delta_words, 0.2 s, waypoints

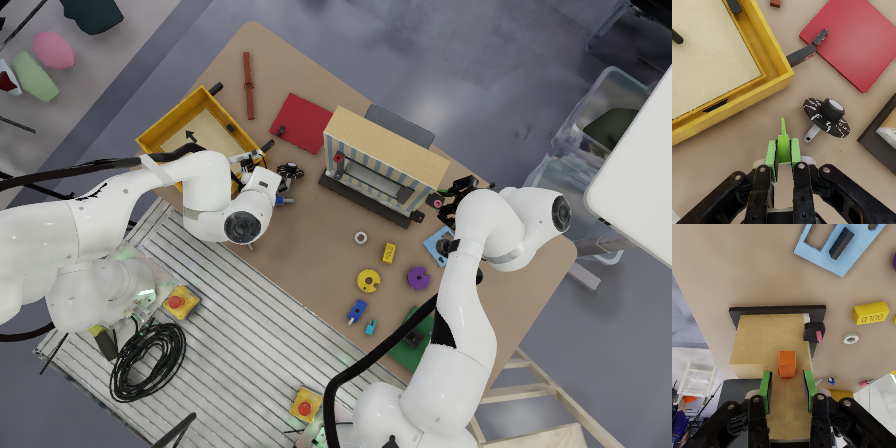R 257 1107 212, -46 85 24, -46 0 -89, 32. L -193 1169 264, -2 90 44, 94 -14 32, 12. Camera 1267, 0 99 14, 100 0 0

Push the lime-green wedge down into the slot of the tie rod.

R right 0 tipaway 0 L right 11 up 18 away 4 tipnear 7 ccw 4 tipright 5 close 12
